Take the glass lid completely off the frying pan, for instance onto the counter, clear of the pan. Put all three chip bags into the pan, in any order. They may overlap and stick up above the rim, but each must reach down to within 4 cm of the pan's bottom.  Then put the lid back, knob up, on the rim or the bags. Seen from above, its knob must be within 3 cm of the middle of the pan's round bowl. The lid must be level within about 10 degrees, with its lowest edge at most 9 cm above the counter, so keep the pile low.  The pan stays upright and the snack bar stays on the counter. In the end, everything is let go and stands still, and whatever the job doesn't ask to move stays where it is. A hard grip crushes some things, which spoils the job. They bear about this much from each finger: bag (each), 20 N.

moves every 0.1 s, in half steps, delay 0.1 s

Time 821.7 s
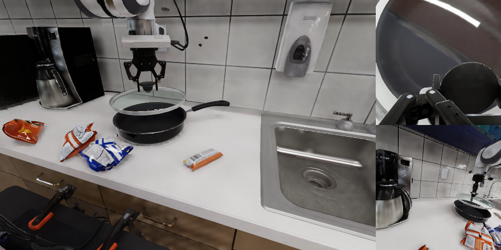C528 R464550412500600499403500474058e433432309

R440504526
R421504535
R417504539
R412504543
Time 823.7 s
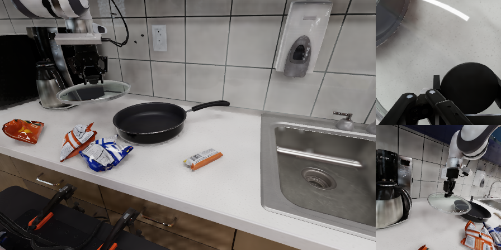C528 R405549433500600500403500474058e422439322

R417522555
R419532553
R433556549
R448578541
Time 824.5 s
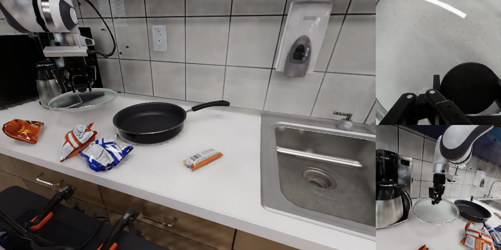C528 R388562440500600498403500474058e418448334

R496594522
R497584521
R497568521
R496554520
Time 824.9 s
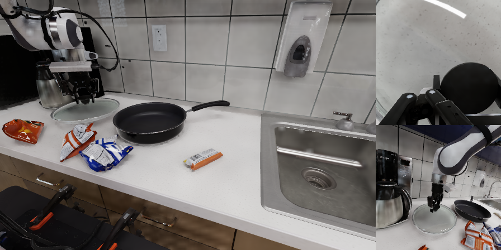C528 R388574440500600498403499474058e418453338

R496538520
R498524518
R498518518
R499514517
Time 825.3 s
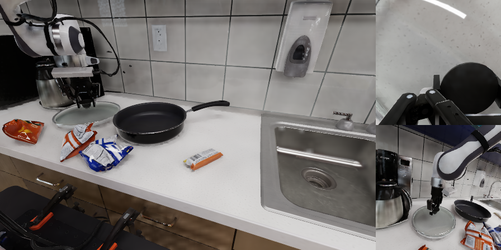C528 R388578440499600498403499474058e417456340

R498516515503500497530
R498516515503500497530
R498516513501500499530
R498518507500500500522
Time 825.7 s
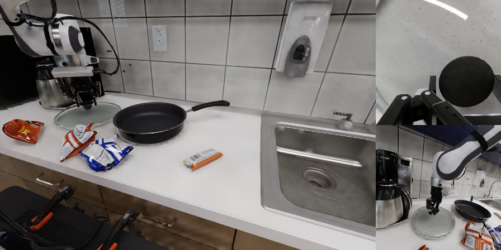C528 R388577442500600500403500474071e417456340

R501504499499500501512
R502482496
R502434496
R499394493
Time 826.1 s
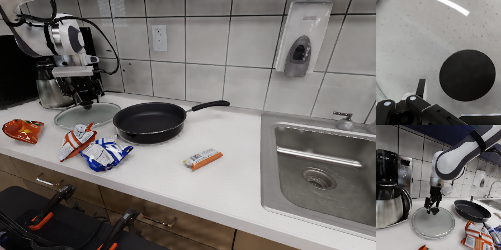C528 R388577444500600501403501474088e416456340

R503378473
R505376455
R512412423494496502500
R519450398493492504500
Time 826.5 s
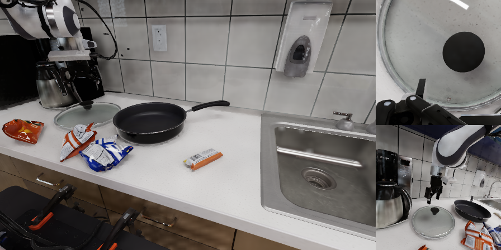C528 R389561446502600503403502475088e416451336

R527486374493488504500
R534502363491486505500
R533504366494486505500
R533502366497486505500
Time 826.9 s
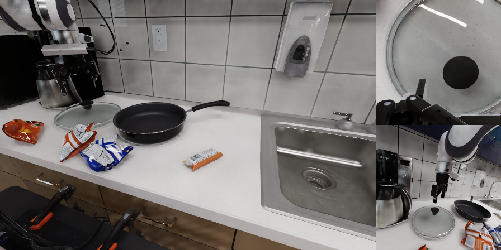C528 R392558435502600501404502472088e418443328

R532500364498486504500
R531498366500486506500
R532498364500486506500
R532496364500486506500
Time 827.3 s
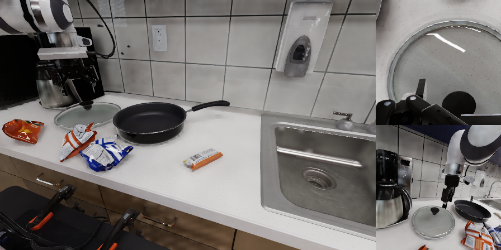C528 R396560421502600500406502467088e419437319

R533496369500488503500
R533496369500488503500
R533498369500486503500
R533498374501486504500
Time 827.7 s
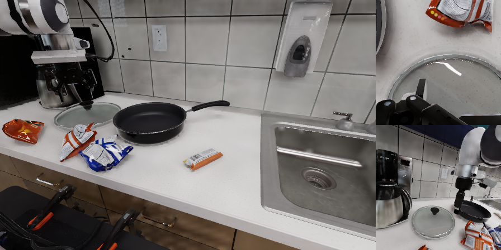C528 R400560407501600499407501462088e420431309

R534498376501486504500
R536500377503488503500
R527498404501490501500
R524508412503490500500
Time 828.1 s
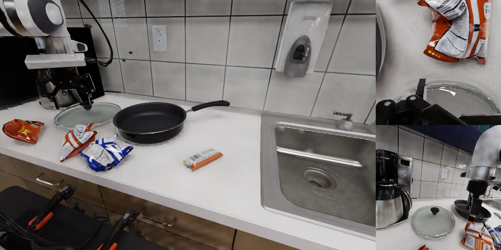C528 R404561394501600498409500458088e420428299

R520514423501490501500
R518522427503490503500
R518516442503492503500
R515518454503494503500
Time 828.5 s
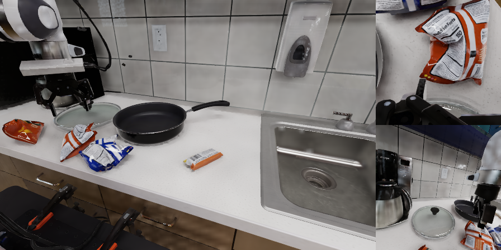C528 R406564386501600499411500455088e419426294

R513518464
R510520469
R509520471
R509522474
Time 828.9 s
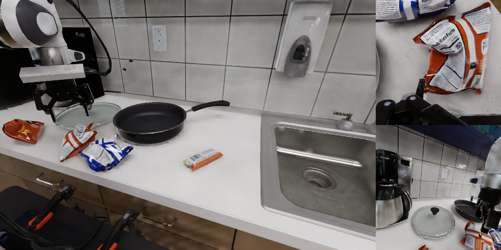C528 R407567383501600500411500454088e419426293

R508522476
R508524476
R508524479
R508518479
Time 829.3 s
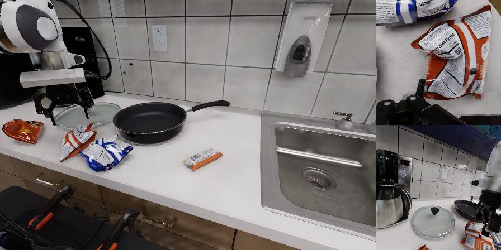C528 R407569382500600500411500454088e419427294

R508514482
R508508482
R509506484
R509504484
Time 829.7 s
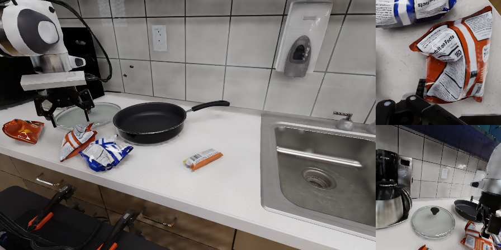C528 R407570382500600500411500454088e420427295

R509504484
R505504485
R502500487
R498498491
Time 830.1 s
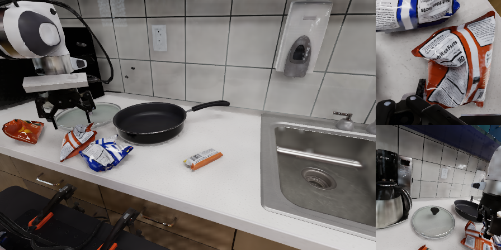C528 R408572380500600499412500453088e420427295

R497494497
R499492499
R500492500
R501494499
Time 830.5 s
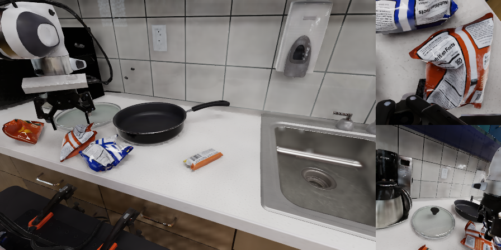C528 R408572380499600500412499453088e420427295

hold
hold
hold
hold
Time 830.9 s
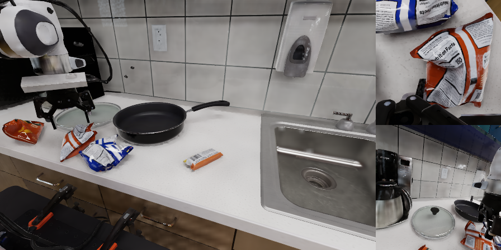C528 R408571380500600500412500453088e419426294

hold
R497520500
R496536501
R496556504
R495574507
R497572508
R498564510
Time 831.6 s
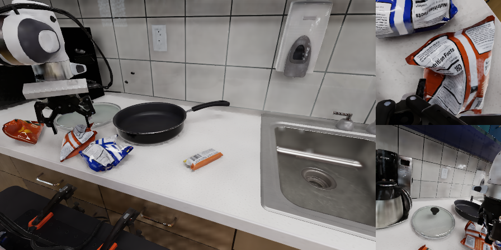C528 R408576379499600500412499452088e420427298

R499544511
R501528513
R500516516
R500512516
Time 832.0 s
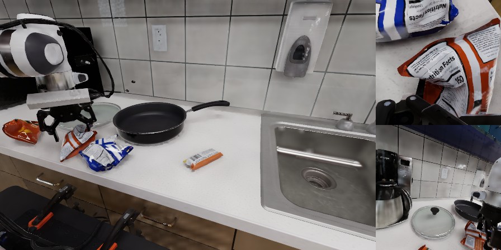C528 R408581378499600499412498452088e421429303

R502510517
R500510516
R500510516500502497460
R499510511499502499460
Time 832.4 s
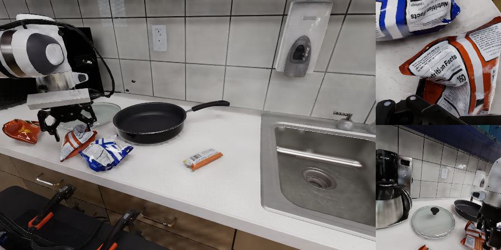C528 R408582379500600500412500452087e421429304

R498508507500502500460
R497504503500500500466
R497500500500500500476
R496498498500500500486
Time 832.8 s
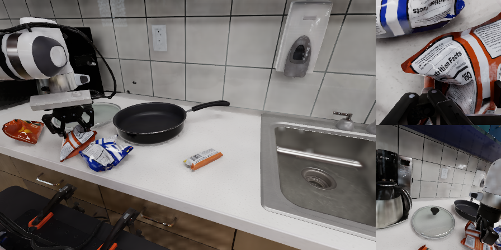C528 R408583380500600500412500453050e421430306

R497476497
R497454497
R499410496
R500370492
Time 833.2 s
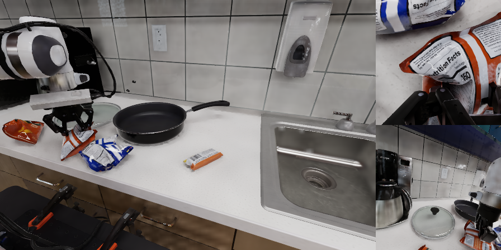C528 R408582381500600500411500454041e421430304

R510352494
R520352493
R544390498500494500500
R565430504499492501500
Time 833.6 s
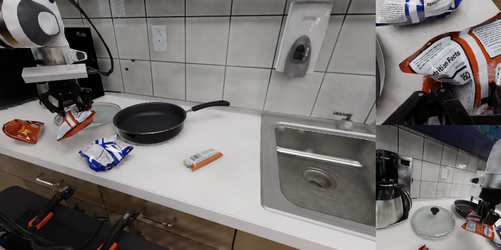C528 R410564383501600500411501455041e420426292

R583466512497492503500
R594486518496494504500
R592494522496494504500
R591498527496492504500
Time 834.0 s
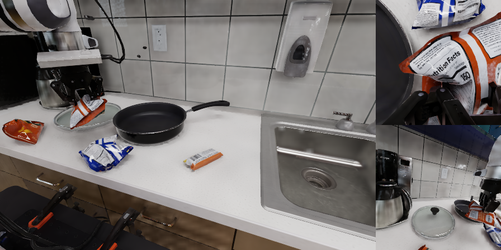C528 R421557386501600501411502454041e421425287

R589500531497490503500
R587502532496490501500
R590502532496490501500
R590502532494490502500
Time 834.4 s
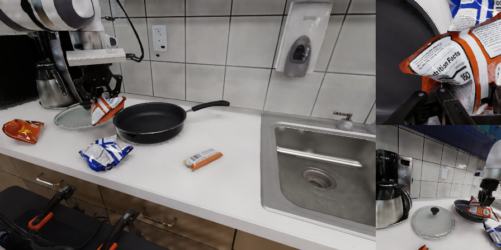C528 R434557391501600502412502452041e424426291

R590502532494490502500
R592500534496490501500
R590500535496490501500
R589502534496492501500
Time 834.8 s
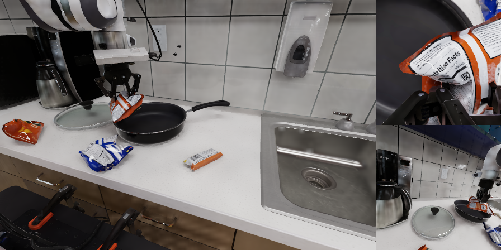C528 R448557396501600502413502451041e427427297

R587502532494492502500
R589502534494490502500
R583502533496490504500
R575502530496490504500
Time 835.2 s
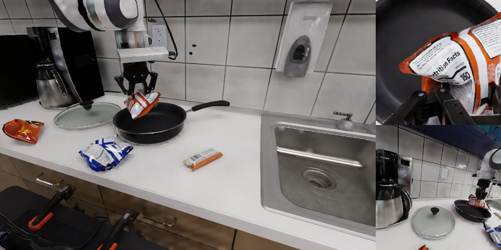C528 R461557401501600501414502450041e431429303

R562502525496492504500
R539502516496492504500
R529500512497492503500
R524500508497492503500
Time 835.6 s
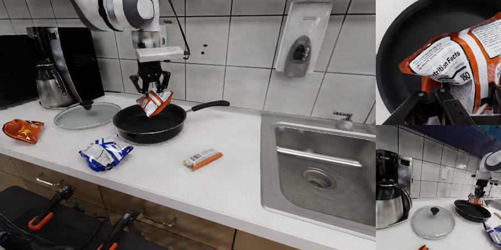C528 R470558405501600501414502448041e434432308

R524498506497494503500
R525498504497494503500
R524498503496494504500
R523500501496492504500
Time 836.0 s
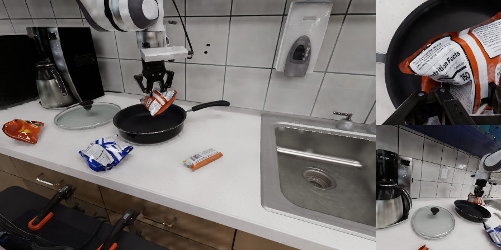C528 R473558407502600501415502448041e435433310

R521500503497492505500
R521500503498494504500
R514500501498494504500
R509500498498494504500
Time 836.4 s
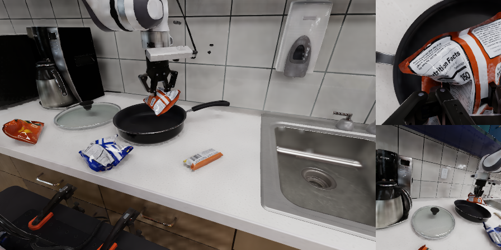C528 R477558408502600501415502447041e436433311

R502498496497494505500
R499498496497494505500
R499498496498494504500
R499498496498494504500
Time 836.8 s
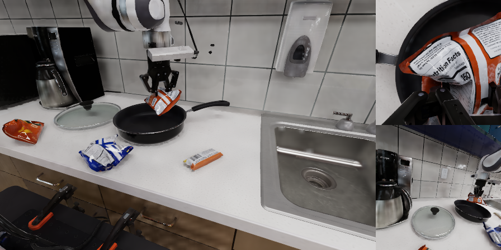C528 R477558408502600500415502447041e437434311

R499500496
R497500497
R494500500
R493500501
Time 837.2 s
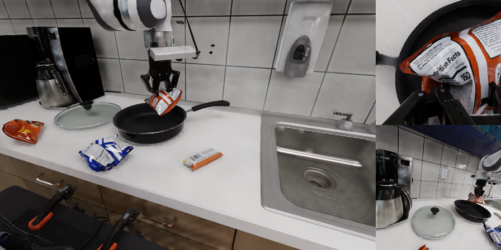C528 R478558408501600499416501445041e437434311

R494500502
R496500501
hold
hold
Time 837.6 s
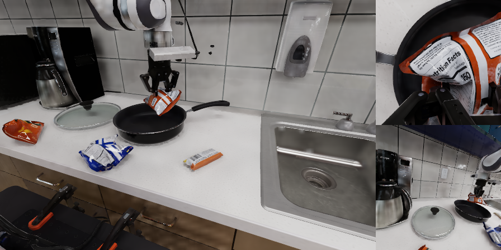C528 R477558408500600500417500445041e437434311

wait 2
R500518500
R500534500500502500500
R501560501
R503578503
R508588503
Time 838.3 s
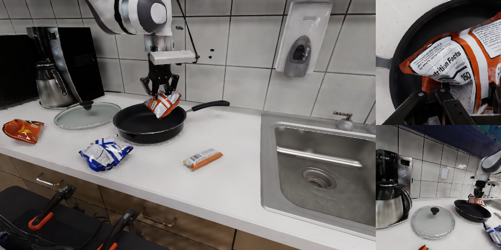C528 R477562407499600499416498445041e438435313

R513590502
R514584501
R514576498
R508558500
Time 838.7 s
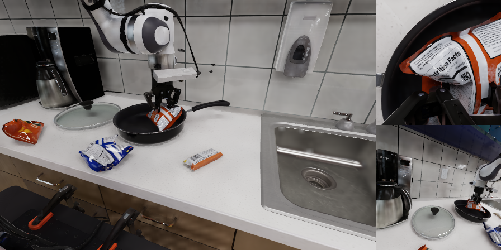C528 R479575407499600498416498446041e441439320

R505544503
R501524504
R501510504
R502502506
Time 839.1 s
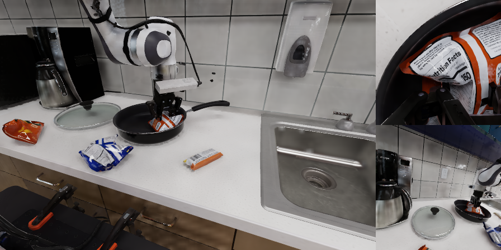C528 R479581407499600498416498446041e443442323

R502498506
R501498504
hold
R500500500501500499540
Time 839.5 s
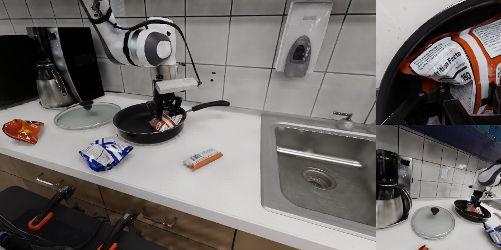C528 R480581408499600499416499446041e443442323

R499500496500500500540
R499502496500500500540
R498502494500500500535
R498502494500500500525
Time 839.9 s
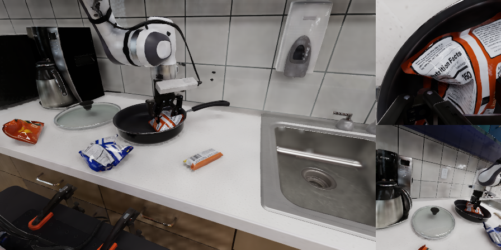C528 R480581408500600500416500446067e443442323

R499502496500500500516
R499478496500500500507
R499454499
R499410499
